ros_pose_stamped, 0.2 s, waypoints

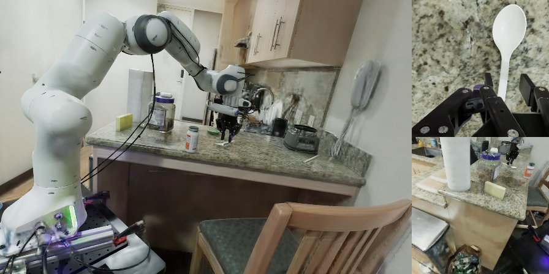R 711 -73 29, 6 0 -100, -10 100 -1, 37. Camera -197 -665 345, 75 60 -29, 65 -75 15
pose: {position: {x: 0.7108, y: -0.0726, z: 0.0288}, orientation: {x: -0.049, y: 0.998, z: -0.002, w: 0.031}}
gripper: {position: 0.0371}

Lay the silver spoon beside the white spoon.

pose: {position: {x: 0.6904, y: -0.0591, z: 0.0689}, orientation: {x: -0.052, y: 0.998, z: -0.005, w: 0.029}}
gripper: {position: 0.0365}
